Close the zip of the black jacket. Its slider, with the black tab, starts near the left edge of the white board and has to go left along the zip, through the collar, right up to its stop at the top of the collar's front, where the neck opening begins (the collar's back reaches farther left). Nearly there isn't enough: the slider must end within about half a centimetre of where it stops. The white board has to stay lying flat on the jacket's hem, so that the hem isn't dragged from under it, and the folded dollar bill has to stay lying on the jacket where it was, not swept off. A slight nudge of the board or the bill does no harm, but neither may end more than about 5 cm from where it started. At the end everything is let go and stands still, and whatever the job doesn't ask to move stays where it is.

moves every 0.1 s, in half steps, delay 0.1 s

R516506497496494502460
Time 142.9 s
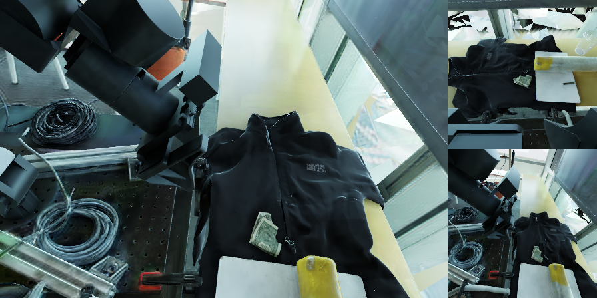C548 R498583306572569498497500400074

R532514494490486505460
R575534484479468510466
R611558477467452517487
R636578469458434521508
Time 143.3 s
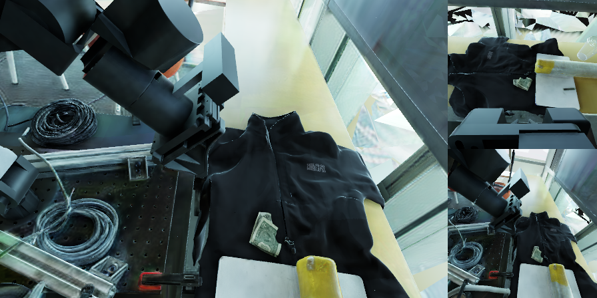C548 R507586305569572501508493401028

R642584469452424522500
R632582470447416520500
R620580473446412522500
R598586476444412526500
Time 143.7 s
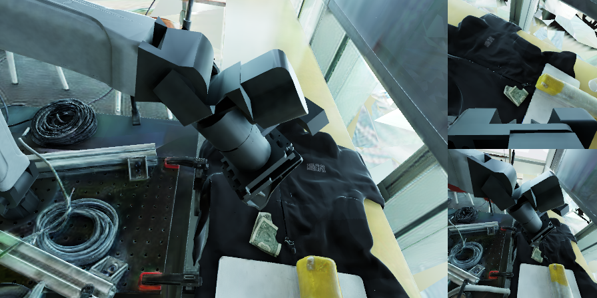C548 R532598300561579507545473415026

R584594477442412531500
R561602483443412535500
R547606484443414537500
R527600492447420536500
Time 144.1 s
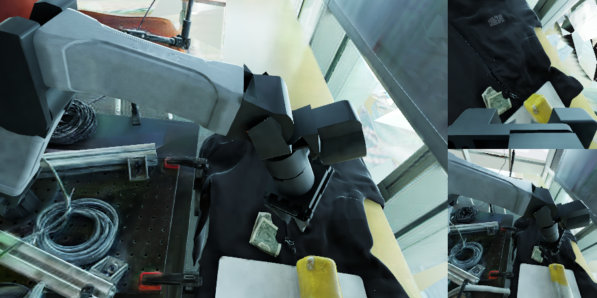C548 R548609296550586507576460449026

R516594495451428536500
R504580496458440531500
R500568494464450527500
R492556495472462522500
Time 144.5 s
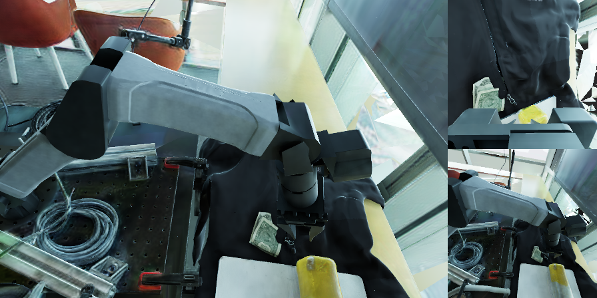C548 R553619295539592503591462484026

R490546497479472520500
R488538499485482517500
R488534499491490515500
R486534501493494513500
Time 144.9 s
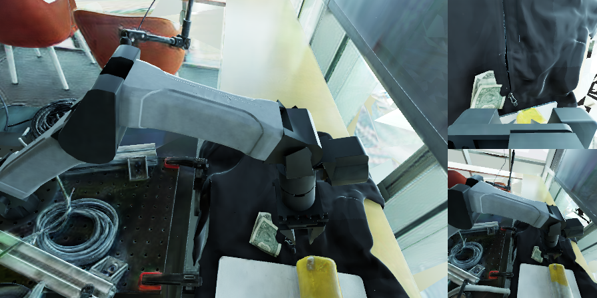C548 R554620295537593500593464496026

R484536501495496512500
R484536501497498512500
R484536503497498512500
R486532501499498512500
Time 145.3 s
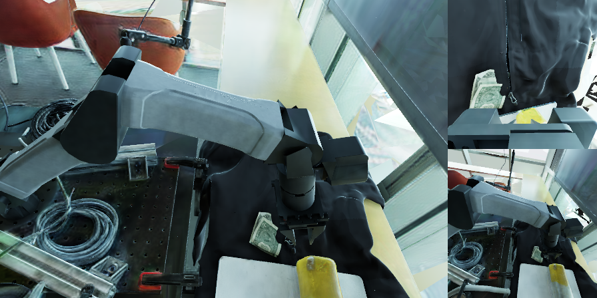C548 R553622295535594499594465498026

R488520501499500508500
R494508500
R500496500
R502494500
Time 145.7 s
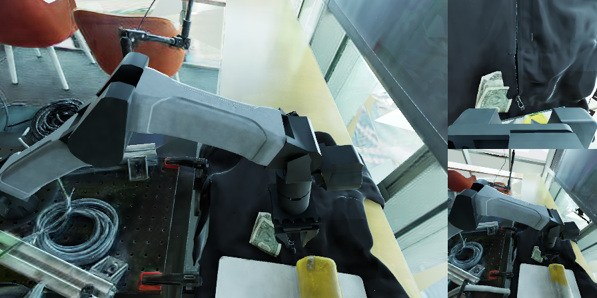C548 R552625295530595499595470499026

R502494500
R502494500
R502494500
R502494500
R502494500
R502494500
R502494500
R502494500
R502494500
R502496500
R502494500
R502496500
R502496500
R502496500
R502502500
R502508500
R502514502
R504518502
R506516502
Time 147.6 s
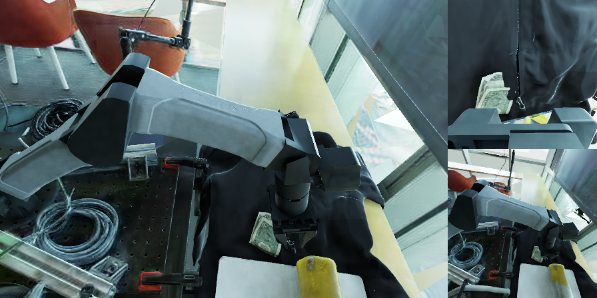C548 R551627295530596499595470499026

R508516503502498496500
R506522504
R504518504
R508512503
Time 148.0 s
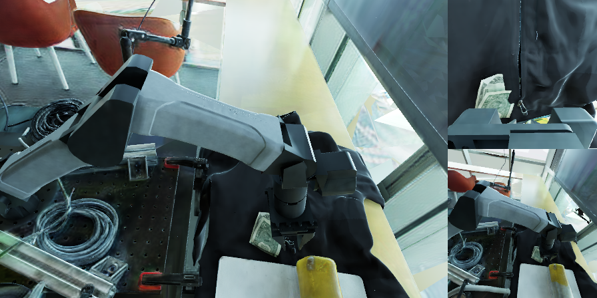C548 R551630295529596499596471499026

R514512503
R514518503
R510522503
R510528503
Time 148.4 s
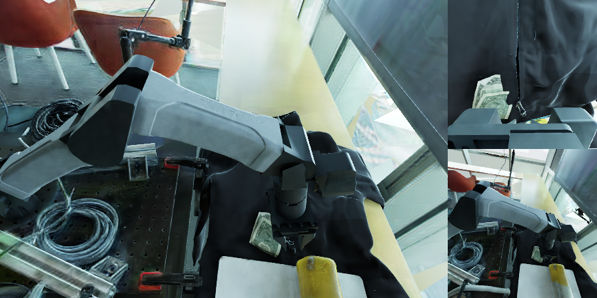C548 R553630295532595499595468499026

R508536503
R506538504
R504538504
R502538504
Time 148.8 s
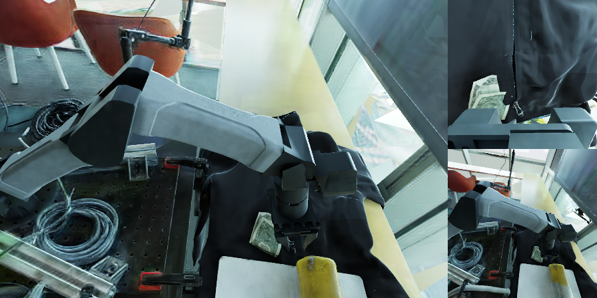C548 R554630295534594499594466499026

R500536504500498506500
R500536504500498506500
R500534504
R502526504
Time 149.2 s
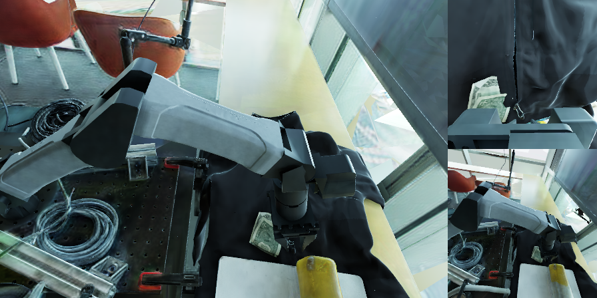C548 R553633295531595499595468499026

R504510504
R506496502
R506490502
R506490500
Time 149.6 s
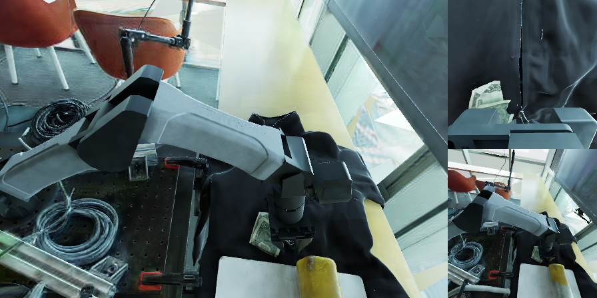C548 R553635295530595499595470499026

R504492500
R504492500
R504492500
R502494500
hold
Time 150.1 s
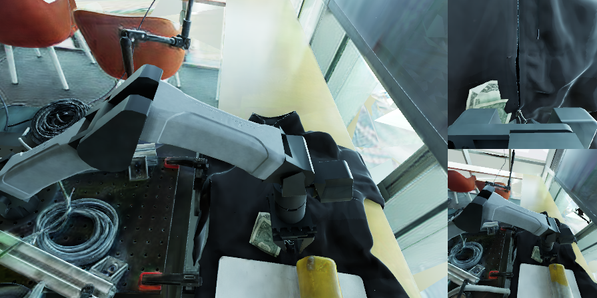C548 R554634295531595499595469499026

hold
hold
R498500500500500500495
R498500500500500500495
R498500500500500500495
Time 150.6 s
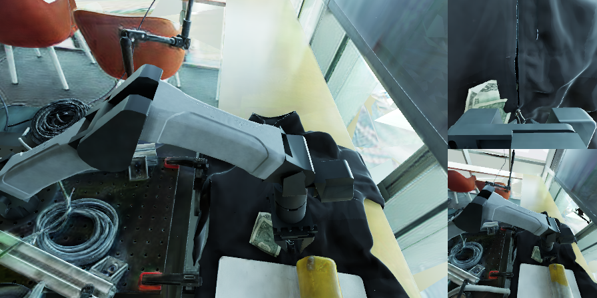C548 R554634295531595499595469499018

R498500500500500500495
R496500500500500502495
R498500500500500500495
R502498500500500498495
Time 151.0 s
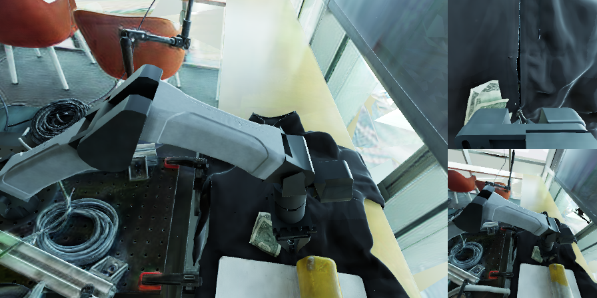C548 R554635295531595499595469499013

R500498500500500500495
R502496500500502498495
R502496500502502498495
R502496500502502498495
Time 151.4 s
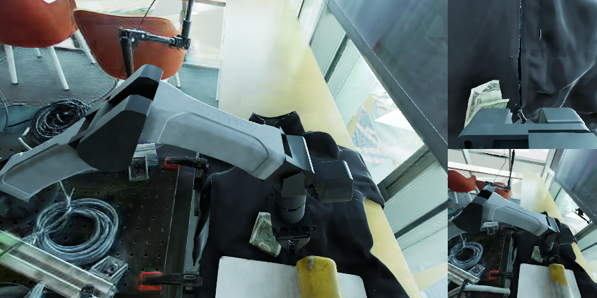C548 R553635295530595499595470500010

R502496500500500498508
hold
R502496500
R502496500
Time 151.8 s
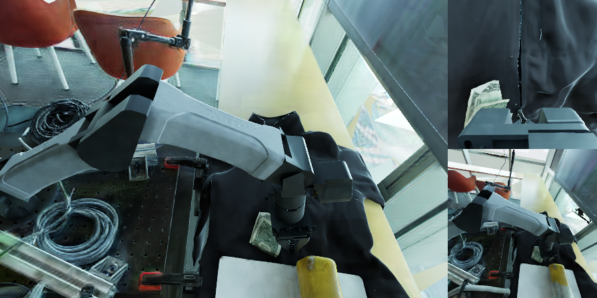C548 R553635295531595499595469500010

R502496500
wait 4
R501498508502500500500
R501498516504500500500
R501496542510498499500
R503496566516494497500
R503496592524492496500
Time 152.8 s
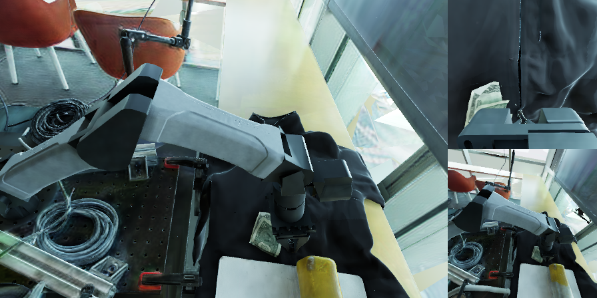C548 R553635297531595500595469499011

R502494608528490496500
R502494602528490496500
R502494602528490496500
R502492604530490498500
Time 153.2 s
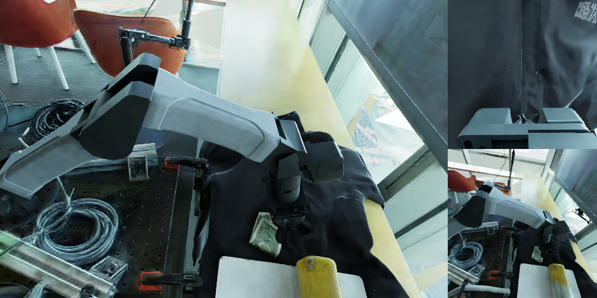C548 R554635311532594511595467500011

R501492596528492498500
R502490602528492498500
R502490606530490498500
R502490600528492498500
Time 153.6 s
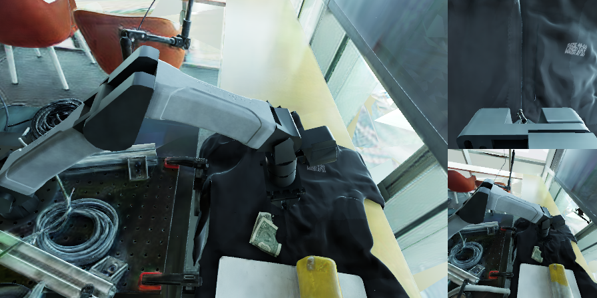C548 R554635324533592522594466501011

R502490602530492498500
R502490604530492498500
R504492598530492498500
R504494602530490498500
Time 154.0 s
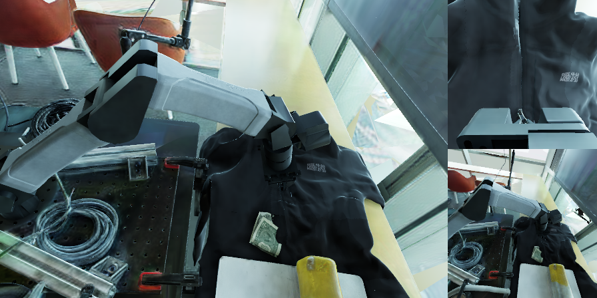C548 R554634338533589533594465501011

R504496606530490498500
R506498602528490498500
R506500606530490496500
R510502608530490496500
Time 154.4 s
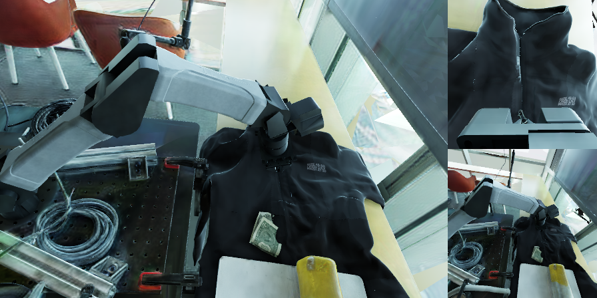C548 R553633351532584543593464501010

R512506599530490496500
R512510603530490498500
R512510605530490498500
R512510597528490498500
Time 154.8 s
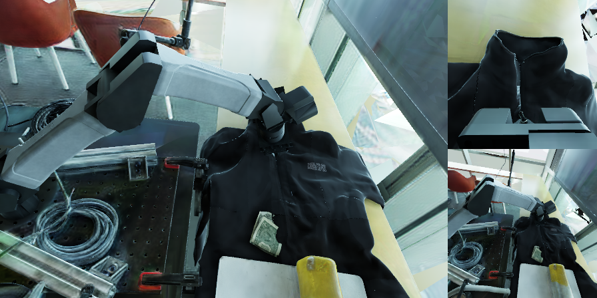C548 R554633364532578553593462500010

R511506591526490498500
R512504581524490498500
R512504571520492498500
R510504557518494499500
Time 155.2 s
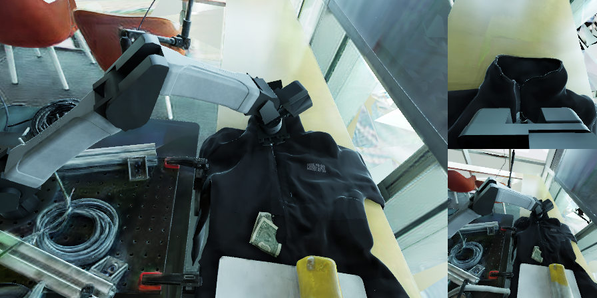C548 R554634375530573561592461500010

R512504547516494497500
R511504541514494499500
R511504539512494499500
R511504539512496497500
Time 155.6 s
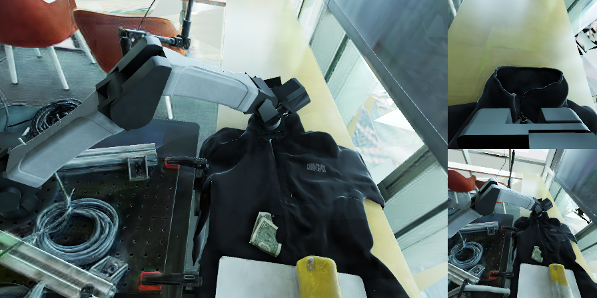C548 R554634380529570565592461500010

R511504533510496497500
R510504531508496497500
R510506531508496497500
R510506527506498500500
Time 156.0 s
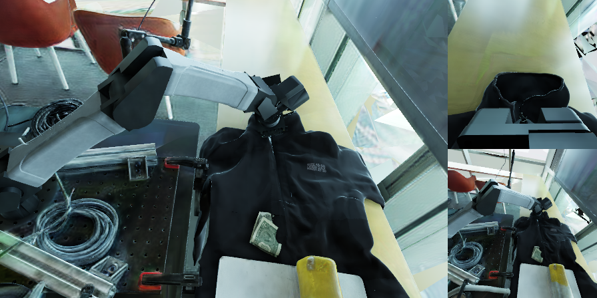C548 R554633383529568567592461500010

R512506521506498500500
R511506515
R511506509
R511506509
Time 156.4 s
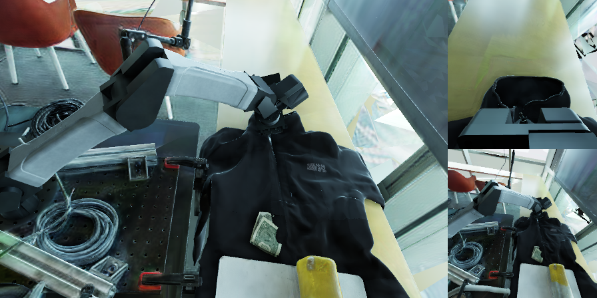C548 R554633385529568567592461500010

R509506509
R507506508
R502504506
R502504506
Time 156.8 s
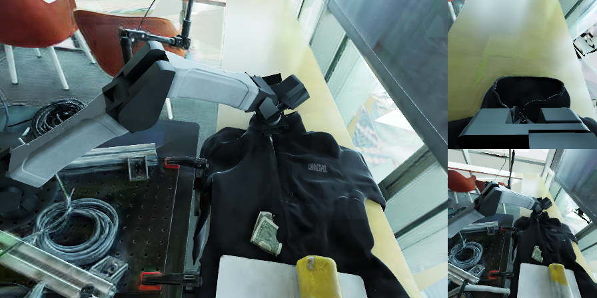C548 R555634385529567568592461499010

R500504506
R500504506
R500504506
R500504506
R500504504
R500504504500498498514
R500504502500498498513
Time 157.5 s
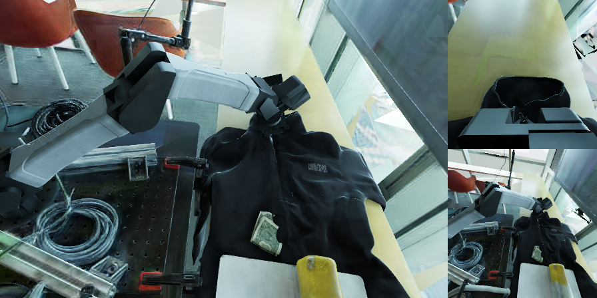C548 R556634385529567569592461499015

R500504500500500498509
R488510499
R485502489
R480492477
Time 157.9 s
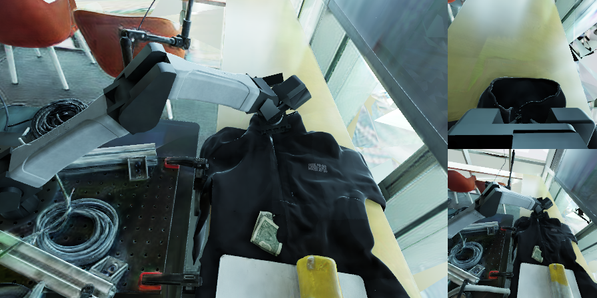C548 R557633385531565569591459499024

R471464456
R461430437496500506500
R458400423496500506500
R461384417496502506500
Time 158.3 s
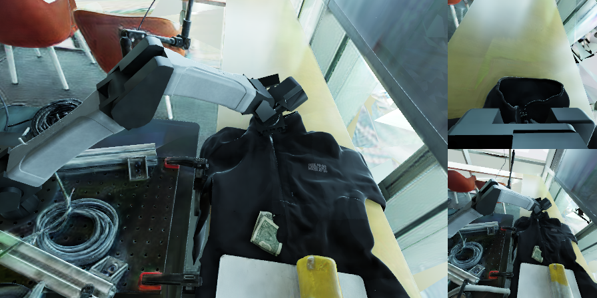C548 R554629384529564571591458501024

R468412422494504506500
R471452436491506511500
R466494452489504515500
R463520461487504519500
